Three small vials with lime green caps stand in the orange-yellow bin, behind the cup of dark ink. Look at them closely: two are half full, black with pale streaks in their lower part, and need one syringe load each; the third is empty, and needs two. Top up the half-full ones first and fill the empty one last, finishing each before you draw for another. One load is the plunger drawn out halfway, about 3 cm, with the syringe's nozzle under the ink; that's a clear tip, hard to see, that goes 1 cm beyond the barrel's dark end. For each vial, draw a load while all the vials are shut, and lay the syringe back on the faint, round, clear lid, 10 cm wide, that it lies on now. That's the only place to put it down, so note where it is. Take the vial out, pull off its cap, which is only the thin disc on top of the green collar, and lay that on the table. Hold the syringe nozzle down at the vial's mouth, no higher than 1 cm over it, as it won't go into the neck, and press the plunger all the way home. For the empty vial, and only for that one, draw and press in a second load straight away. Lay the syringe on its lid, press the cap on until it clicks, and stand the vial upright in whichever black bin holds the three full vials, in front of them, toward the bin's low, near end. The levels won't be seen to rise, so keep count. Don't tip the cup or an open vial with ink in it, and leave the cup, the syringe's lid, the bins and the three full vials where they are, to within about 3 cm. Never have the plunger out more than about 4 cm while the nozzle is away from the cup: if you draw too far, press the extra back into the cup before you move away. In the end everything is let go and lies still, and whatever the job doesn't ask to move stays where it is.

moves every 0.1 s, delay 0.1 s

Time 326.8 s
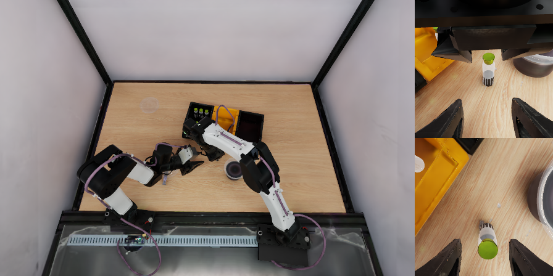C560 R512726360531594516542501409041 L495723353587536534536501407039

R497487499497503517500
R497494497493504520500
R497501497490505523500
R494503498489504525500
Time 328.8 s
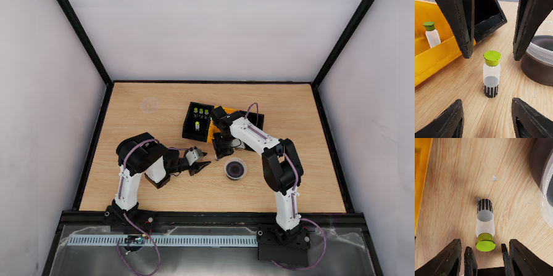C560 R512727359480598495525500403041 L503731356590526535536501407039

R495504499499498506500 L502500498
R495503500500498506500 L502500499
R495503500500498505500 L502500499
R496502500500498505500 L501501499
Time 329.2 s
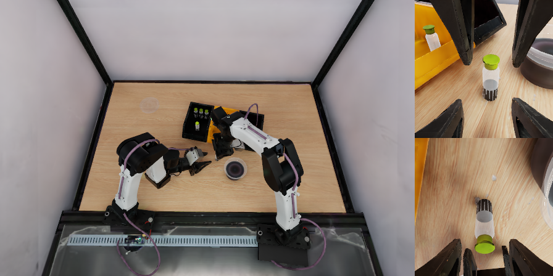C560 R511728359479598495526500403041 L503731356590525535536501407039

R496499501500498504500 L500502499
R498499500 L500503499
L500502499
hold
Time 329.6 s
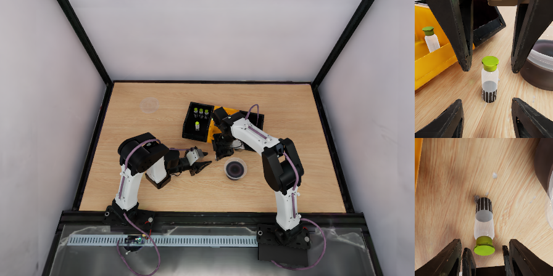C560 R511728359475597493527500404041 L503731356590524535536501407039

hold
hold
R500499500500500499460 L504502502
R500499500500500499460 L509504503
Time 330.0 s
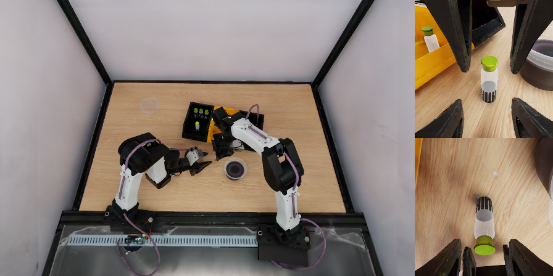C560 R510728359475597493528500404032 L503731356590524535536501407039

R500499500501500499477 L514505505
R500499501501500500486 L516506506
R500499501501500500486 L513506506
R500499501501500500486 L510506506
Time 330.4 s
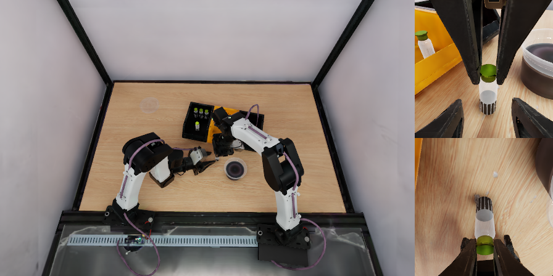C560 R510728359475597493528500404014 L509731358591523535535502407039

L507508504
L507509504498499502500
L507509503498499502500
L507509503498499502500
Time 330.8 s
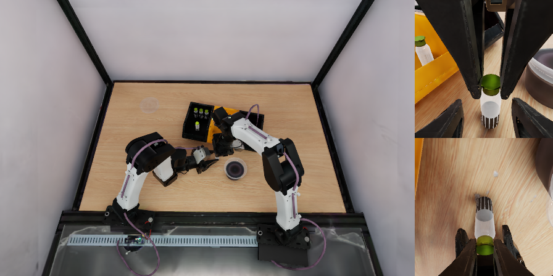C560 R510728359475597493528501404014 L511732359591522535536502407039

L506508503498499502500
L504507502498499502500
L501507501497500502500
L500506500497500502500
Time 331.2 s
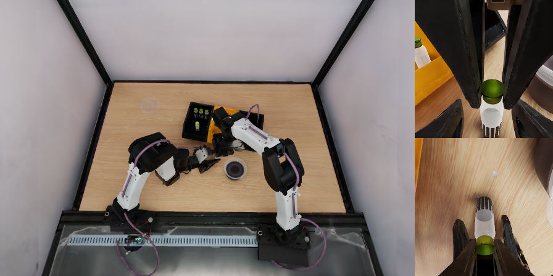C560 R511728358475597493528501404014 L513732360591522536536502407039

L499506500497500502500
L499506501498500502500
L499505500
L499505500
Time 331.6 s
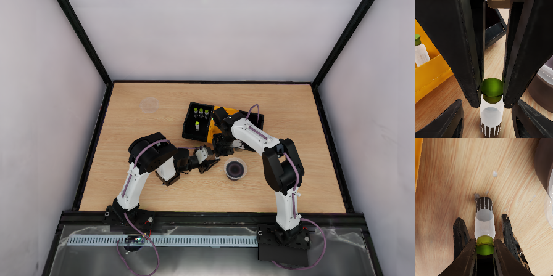C560 R511728358475597493528501404014 L513733360591522536536502407039

L499504500
L499502501
hold
hold
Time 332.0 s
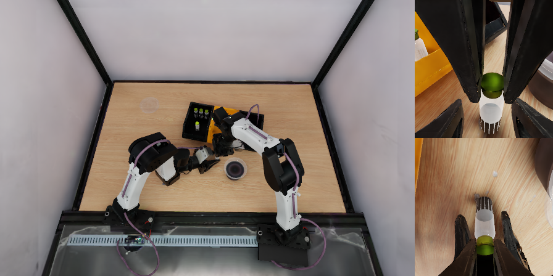C560 R510728358475597493528501404014 L513734360590524535536501407039

hold
hold
L501499500500500500461
L501499500500500500461
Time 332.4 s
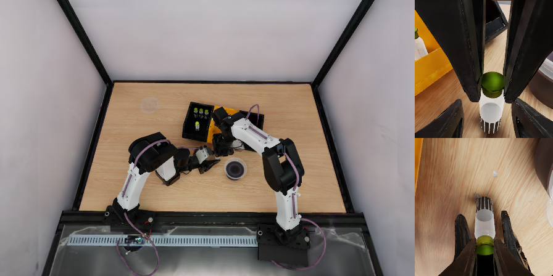C560 R511728358475597493528501404014 L513734360590524535536501407031

L500499500500500500478
L500499501500500500484
L500499501500500500484
L500499500500500500484
R499498499499500502490
R499496499498500505490
R499494499497500509490
R499491500496500513490
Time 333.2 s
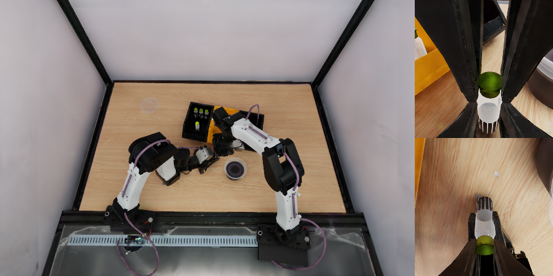C560 R510728359473596493527501404014 L513734360590525535536500407017

R499489500495500517490
R498486500495500521490
R498485499495499523490
R497483499494499525490
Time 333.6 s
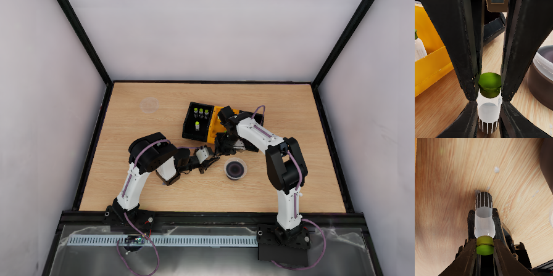C560 R511727359461591489526500404014 L513734360591524535536501407017

R497481500496499520490 L499501499
R497479500498499514490 L498504500
R497483500499499509490 L499503500
R495488498499498506490
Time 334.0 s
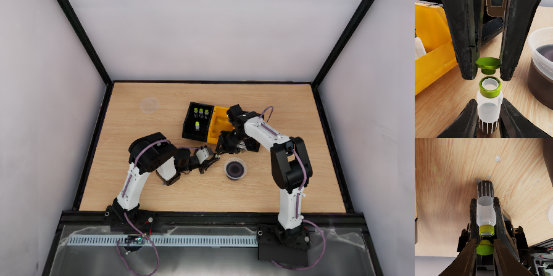C560 R511724359447584487526501403014 L513734360590525535536500407017

R496492498498499504490
R497494498498499503490
R498494499499499503490
R498494499499499503490
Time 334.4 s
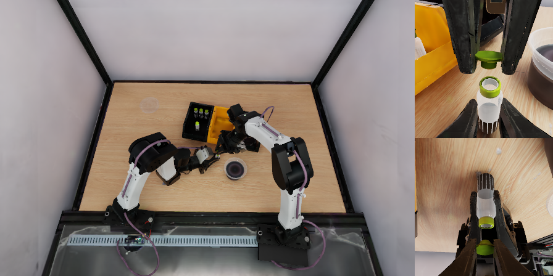C560 R511723359446583486527501404014 L513734360590525535536500407017

R498495500
R499495501
R499496502
R500498502
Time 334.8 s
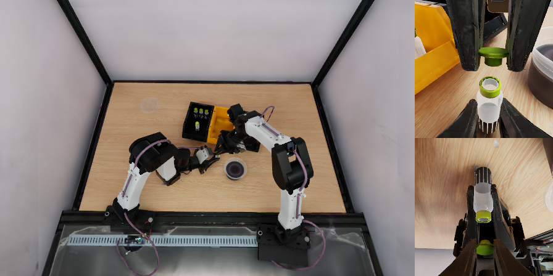C560 R510722358444581485528501404014 L513734360590525535536500407017

hold
hold
hold
L499500500500500500526
L499500500500500500526
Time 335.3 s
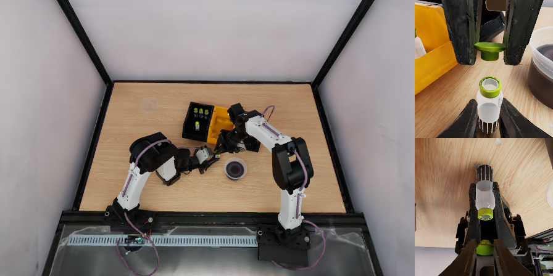C560 R510721359443581485528501404015 L513734360590524535536501407018

L499500500500500500523
hold
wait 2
L494493498
L489487496
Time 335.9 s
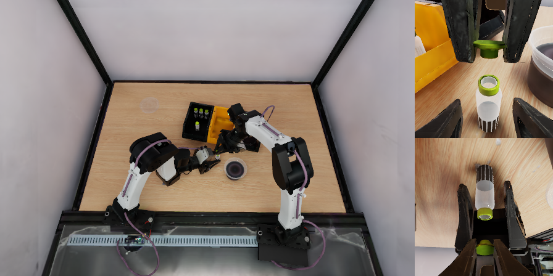C560 R510721359443581485528501404015 L513735359590525535536500407041

L483476494
L483462494502501498500
L481457493501497499500
L478463491497493502500
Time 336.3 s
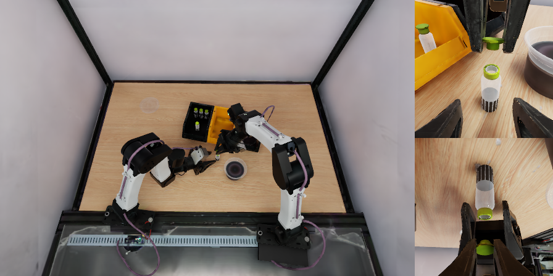C560 R510721359443581485528501404015 L506728358589524537539500408041

L473481489492486507500
L468495492487481509500
R499497498501496499490 L465507492484477511500
R497493496502492497490 L463514491482476513500
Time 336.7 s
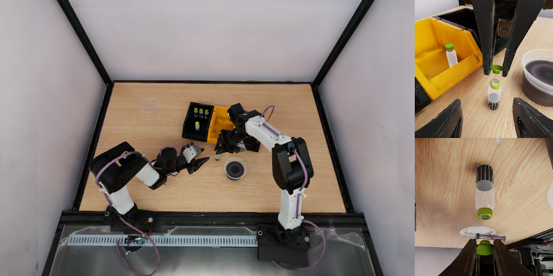C560 R510721359443581485528501404015 L499719356584528546549498413041

R492492491504486496490 L461516490482475513500
R487496484504481494490 L459515491482474513500
R483504475504477491490 L457518490481473514500
R480510469503474490490 L455521488480473515500
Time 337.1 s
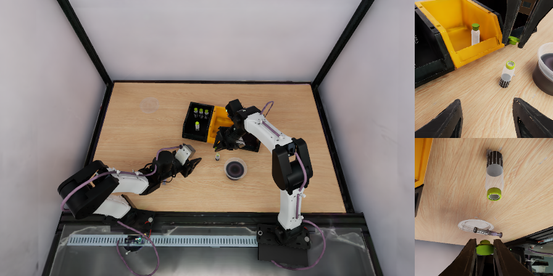C560 R507716359446583485538508408015 L489718353570540559567492426041

R480514469503474489490 L453522487480473515500
R483515470503474488490 L452520488481473515500
R484515472504474488490 L453515489482473515500
R484513472504474488490 L455509489483473514500
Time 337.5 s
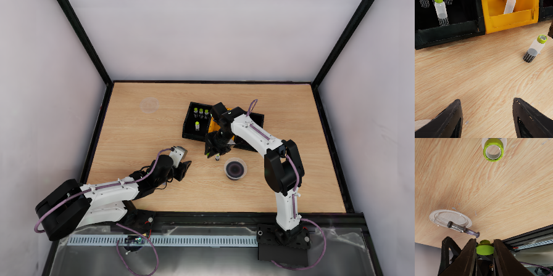C560 R499716351456587478560510421015 L477722350550556565583490445041

R485515474504474488490 L455505488484473514500
R487517475504474487490 L453505487485473514500
R493524480505474487490 L451505486485473514500
R498530484505474487490 L451504485485473514500
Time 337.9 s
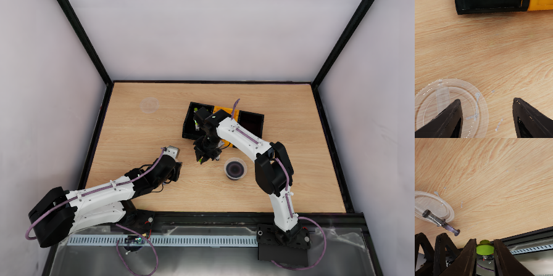C560 R492716344468591475578511439015 L467723347528570565594492468041

R504537489505474487490 L463501488490480511500
R507541494506473487490 L474499492494487508500
R508540497505476489490 L483498495498492506500
R507537498505478490490 L489496497499495505500
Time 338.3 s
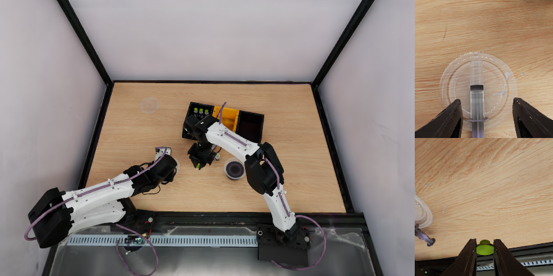C560 R491724341482595474591506459015 L458725344512579561599497485041

R505532499503485492490 L493494499501497503500
R504530499503490494490 L495493500501498503500
R502529499502494496490 L497493501502499502500
R502528499501496496490 L498494500
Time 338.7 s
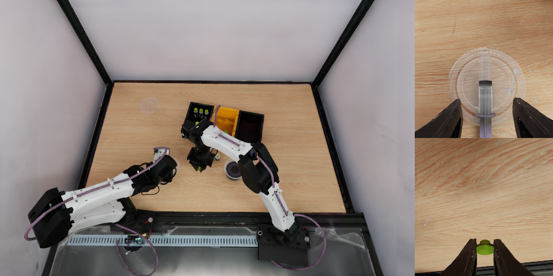C560 R492730341489596475596504471015 L456725344508579560599499488041

R503528497500497496490 L499497500
R503525496499497496490
R505525495499497495490
R505525495499497495490
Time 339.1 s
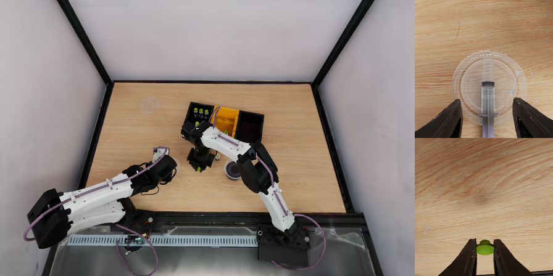C560 R491733341488596476596505472015 L456724344507579561599500488041

R505527494499498495490
R505528494499498495490
R505525494499498495490
R505521495499498495490
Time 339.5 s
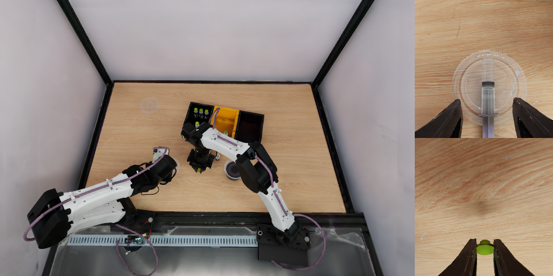C560 R491735341488596476596505473015 L456724344507579561599500488041

R505519494499498495490
R505518494499498495490
R505518494499498495490
R506518493498498495490
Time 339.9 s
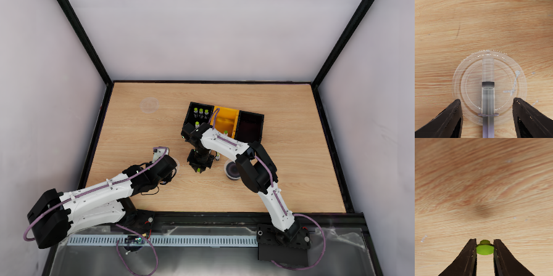C560 R491736342488597477596505473015 L456724344507579561599500488041

R505516494498498495490
R504511496499499496490
R502503499
hold
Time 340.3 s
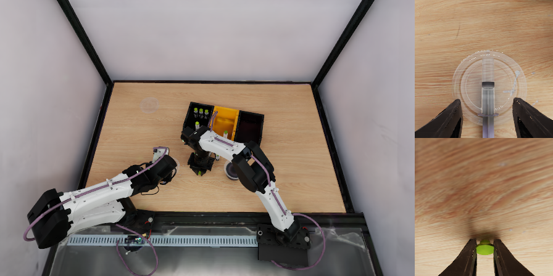C560 R492740340492596475597501474015 L456724344507579561599500488041

hold
R501500500500500500520
R501500500500500500520
R501500500500500500518
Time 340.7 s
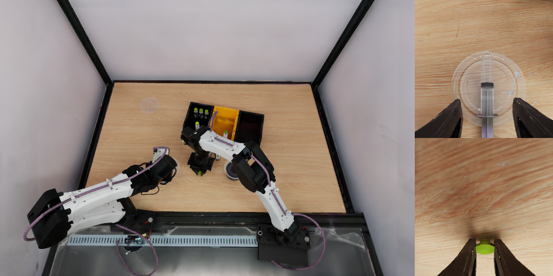C560 R492740340492596475597501474032 L456723344507578562599500488041

R502500500
R502500499
R502500499
R501493500502500500500 L500507504
R500486502503500502500 L501512509
R499477503505500503500 L501519512
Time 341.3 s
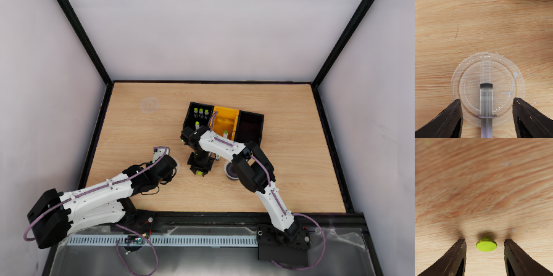C560 R492740340492597475597501474033 L457724345508578562599500487041

R496468504506500506500 L499524513
R495457505509500505500 L500522512
R493449505511500504500 L501517510
R494450504511500502500 L502512508
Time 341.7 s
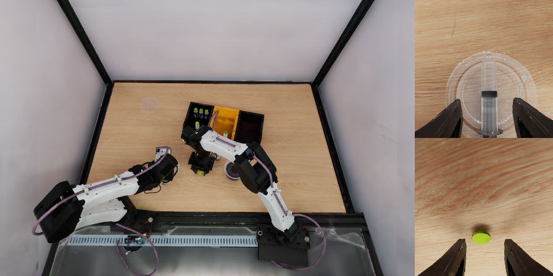C560 R493737341492597479597502475033 L456731347506579560599502488041

R496454502510501499500 L502509506
R497459502510502498500 L500509504
R499462503509503498500 L499509503
R499464502508504499500 L497508502
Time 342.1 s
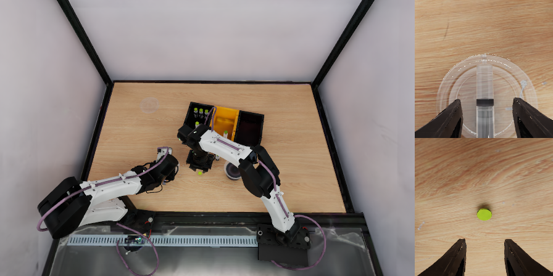C560 R492730340496599486598501478033 L457733349508578561599500487041

R498464503507504500500 L497507501
R498465504507504501500 L496507501
R497465503507504501500 L496508501
R497465503507503501500 L496509500
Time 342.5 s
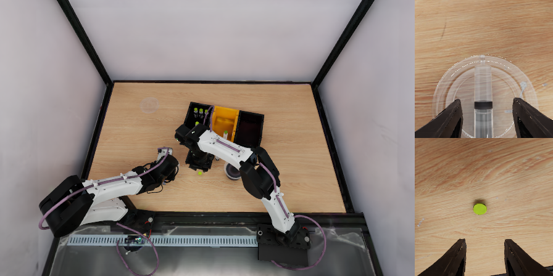C560 R493727340501599490597497478033 L458734349509578562599500486041

R497467502507503502500 L496507500
R496470503506503503500 L496506500
R497474502504504504500 L496504500
R497476503504504504500 L495505500
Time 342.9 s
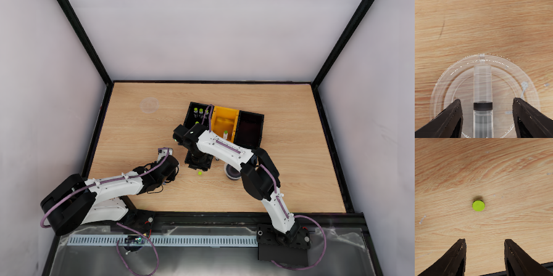C560 R493724340503600493597495478033 L458735349509578562599500486041

R496476503504503505500 L495505499
R496476503504503505500 L495505499
R495478503503503505500 L495504499
R496484503502502504500 L497503500
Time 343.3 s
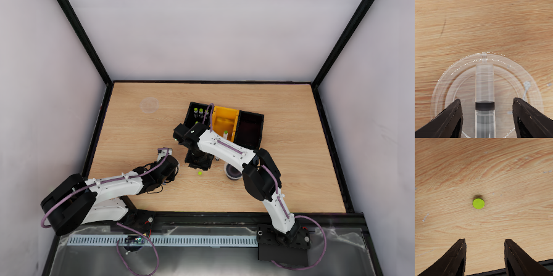C560 R493721340501600495597497476033 L457736349508578562599500487041

R498494501
R501503499
R501505498
R500505499
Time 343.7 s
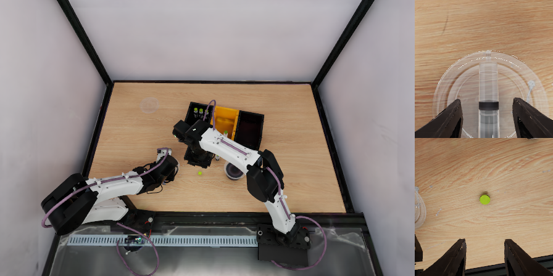C560 R492717341498600497597501475033 L457736349508579561599500488041

R500505499
R500505499
R500505498
R500505498
R500505498
R501505499
R501505499
R501505500
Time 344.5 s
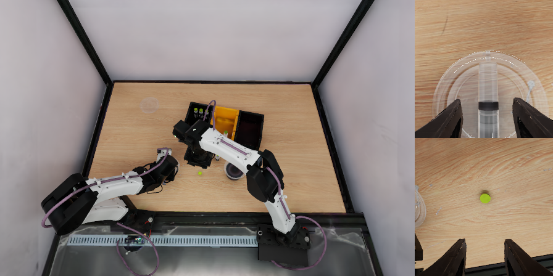C560 R492717340498600496597501475033 L457736349508579561599500488041

R500503500
R499503501
R499503501
R499502501 L500500500500500500460
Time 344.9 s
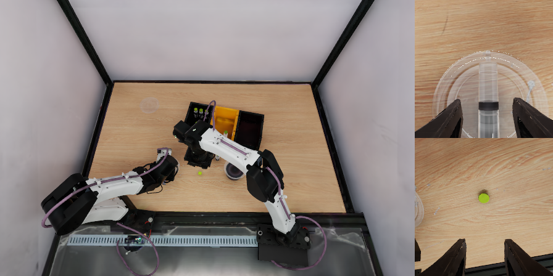C560 R492717340499600496597500475033 L457736349508579561599500488041

L500500500500500500460
L500500500500500500476
L500499500500500500486
L500499500500500500486
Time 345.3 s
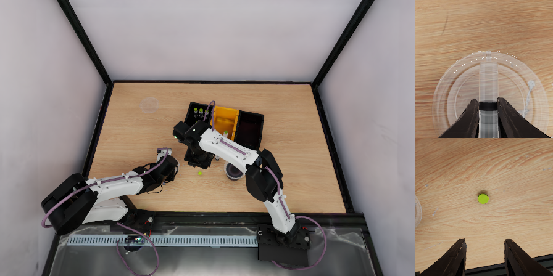C560 R492718340499600495597500475033 L457736349508579561599500488015

L500499500500500500486
R506492504503496501466 L499492500
R513484506505491501466 L499485500
R521474510508486502483 L500474500
R529461514511482503500 L503463501
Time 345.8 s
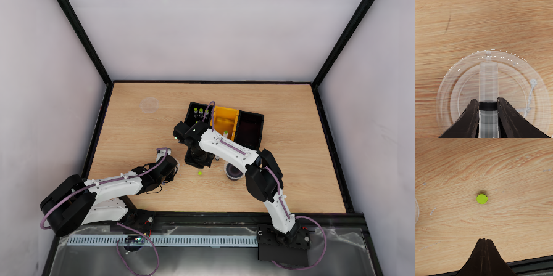C560 R494719340500600495598499481000 L456735349507579561599500488015

R535448519514479505500 L509458503495497498490
R538443521516476505500 L512460502489494496490
R539447519515475504500 L516474500482492495490
R538453516514475502500 L516487497478489494490
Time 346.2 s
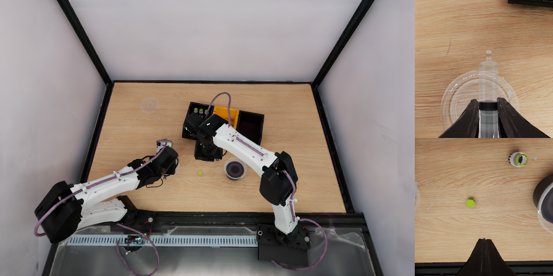C560 R502707345494600504600506496000 L460722352510579560599496490015

R531465511510480500500 L511499493480491495490
R531467509510480499500 L513500492480490494490
R532465508510479499500 L516496494480489492490
R529467507510482500500 L517493497483490492490
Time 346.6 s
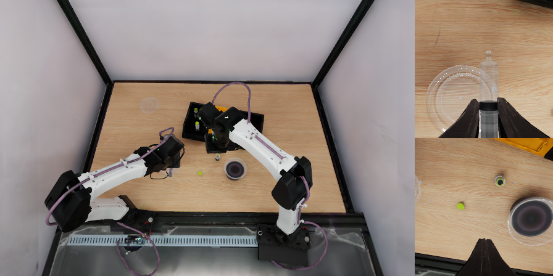C560 R510698349490599512598508516000 L464721352509589546600490499015

R532461508511481501500 L519492498483489491490
R532459508511480501500 L518492495481489491490
R527464507510482501500 L516492496483490493490
R517471504508487502500 L520492497481489492490
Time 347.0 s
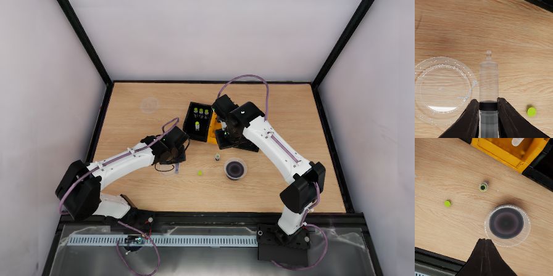C560 R519690352488598517595506532000 L470719353513594533598483510015

R506478500506491502500 L521492495479488491490
R501483498505494502500 L525490496476487490490
R501484498504496503500 L526489496474486489490
R500484499504498503500 L527489494473486489490
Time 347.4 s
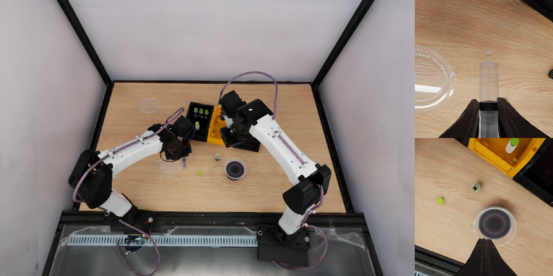C560 R522688353487598518592505539000 L477718355518597518595478524015

R500484499504498503500 L527489492473486489490
R501485499504499503500 L527489491472486489490
R501488499503499502500 L527488491472486489490
R501494499 L527487491471485489490
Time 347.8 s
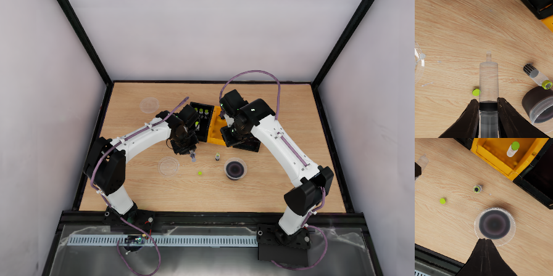C560 R522685353485597521591505541000 L485716357527596501588475540015

L527486491471485489490
R500503501 L528485490471485488490
R500504501 L528485490470486488490
R500504501 L529484491470486488490
